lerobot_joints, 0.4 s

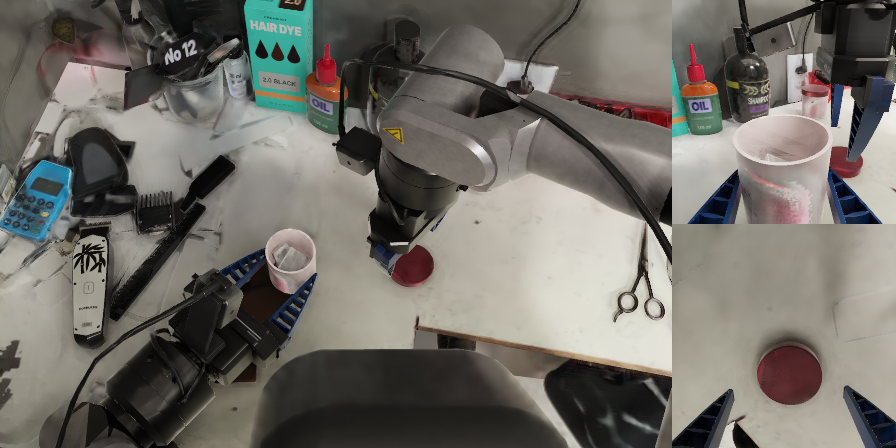R joints -110 -49 92 -82 71 -79 98, 423 -98 51, 1 1 -100, 74 -67 0, 78. L joints 10 23 -13 -136 -119 -28 -51, 380 43 86, 75 -67 0, -67 -75 0, 53. Camera -1 10 857, 49 -2 -87, -2 -100 1
{"right_j1.pos": -110.2, "right_j2.pos": -48.9, "right_j3.pos": 92.1, "right_j4.pos": -81.9, "right_j5.pos": 70.7, "right_j6.pos": -78.7, "right_j7.pos": 98.4, "right_grip.pos": 77, "left_j1.pos": 9.9, "left_j2.pos": 23.3, "left_j3.pos": -13.0, "left_j4.pos": -136.2, "left_j5.pos": -118.9, "left_j6.pos": -28.1, "left_j7.pos": -51.2, "left_grip.pos": 52}

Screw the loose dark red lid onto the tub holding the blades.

{"right_j1.pos": -113.5, "right_j2.pos": -48.5, "right_j3.pos": 97.8, "right_j4.pos": -81.3, "right_j5.pos": 66.7, "right_j6.pos": -76.1, "right_j7.pos": 97.6, "right_grip.pos": 77, "left_j1.pos": 9.6, "left_j2.pos": 22.8, "left_j3.pos": -13.1, "left_j4.pos": -136.0, "left_j5.pos": -119.5, "left_j6.pos": -28.4, "left_j7.pos": -51.5, "left_grip.pos": 11}
